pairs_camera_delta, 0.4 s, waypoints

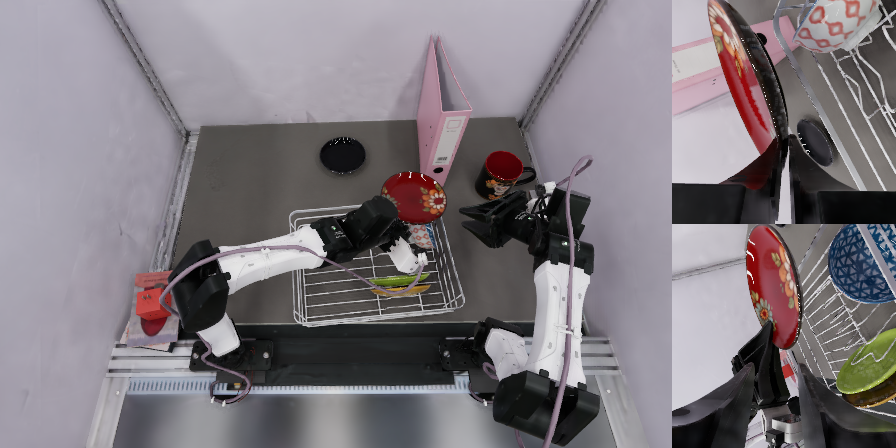R 288 -18 797, -48 -39 79, 31 76 56, 36. L 135 -23 868, 67 -16 73, -41 73 54, 7. Camera 964, -3 -48 -88

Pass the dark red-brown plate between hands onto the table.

R: position x=+0 y=+1 z=+1 rotation rx=-0.3 ry=-0.2 rz=+0.1 grip=+1 | L: position x=+8 y=-25 z=-14 rotation rx=+5.0 ry=+3.0 rz=-3.5 grip=-7
